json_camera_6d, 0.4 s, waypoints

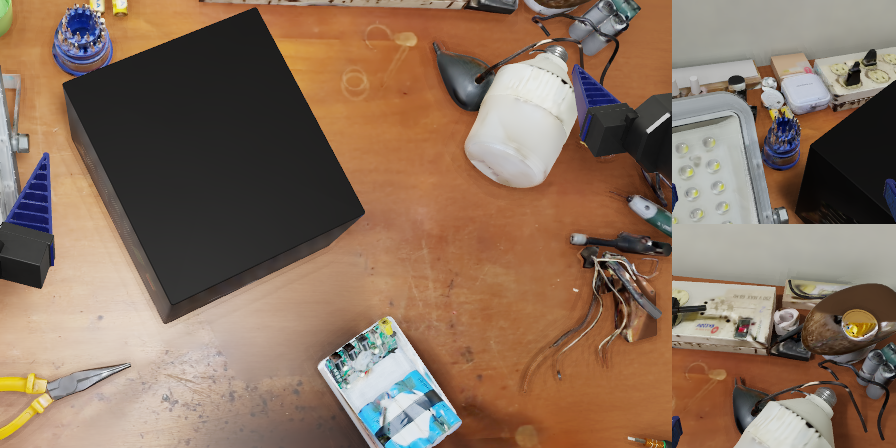R 248 -130 734, -29 -67 68, 96 -15 25, 103. L -253 -55 610, 16 -77 61, 96 26 8, 103. Camera 850, 23 -22 -95
{"right": {"position": [0.248, -0.130, 0.734], "rotation": [0.065, -0.723, -0.688, 0.956, -0.152, 0.251], "gripper": 0.103}, "left": {"position": [-0.253, -0.055, 0.610], "rotation": [0.219, -0.575, -0.788, 0.962, 0.262, 0.076], "gripper": 0.103}}

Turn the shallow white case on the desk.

{"right": {"position": [0.248, -0.130, 0.734], "rotation": [0.065, -0.723, -0.688, 0.956, -0.152, 0.251], "gripper": 0.103}, "left": {"position": [-0.202, -0.089, 0.615], "rotation": [0.232, -0.717, -0.657, 0.959, 0.283, 0.030], "gripper": 0.103}}
